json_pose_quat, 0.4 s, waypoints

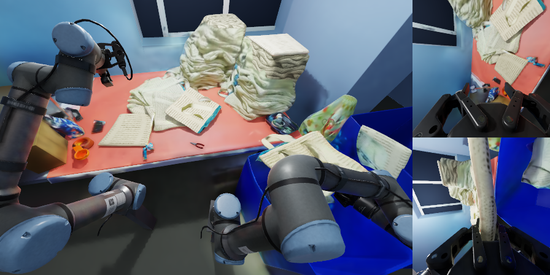R 160 -750 285, 79 49 -38, -32 -20 -93, 36. L 335 271 623, 64 42 -64, -54 -34 -77, 87. Camera -233 -245 980, 62 10 -78, 16 -99 0
{"right": {"position": [0.160, -0.750, 0.285], "rotation": [0.489, -0.725, 0.404, -0.270], "gripper": 0.036}, "left": {"position": [0.335, 0.271, 0.623], "rotation": [0.373, -0.795, 0.434, -0.202], "gripper": 0.087}}

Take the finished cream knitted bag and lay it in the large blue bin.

{"right": {"position": [0.195, -0.860, 0.161], "gripper": 0.000}}
